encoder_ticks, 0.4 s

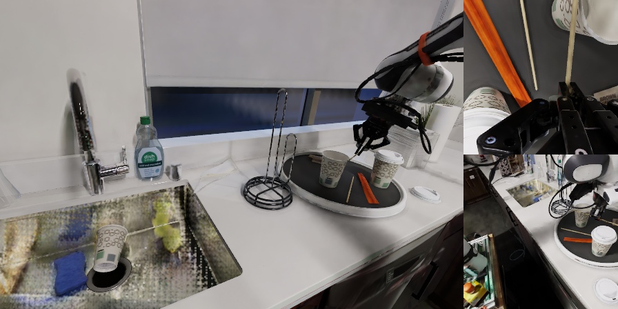R joints -21 23 2 -103 17 132 31, 652 -180 139, 18 18 -97, 86 45 25, 4. Camera 112 534 421, 85 -34 -40, -34 -94 7
1811,2313,2069,877,2247,3551,2396,4

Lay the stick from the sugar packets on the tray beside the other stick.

1807,2275,2105,635,2321,3834,2255,0
